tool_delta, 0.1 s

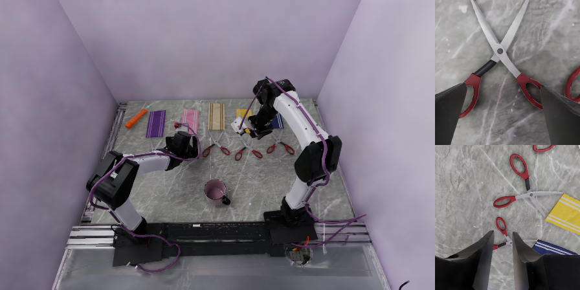R 148 714 512, -34 94 -8, -47 -10 88, 23. L -171 878 547, -1 64 77, 100 -1 2, 88. Camera 923, -1 84 55, 100 2 0

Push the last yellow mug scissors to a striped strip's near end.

R500500500500500500499 L528474453502504499501
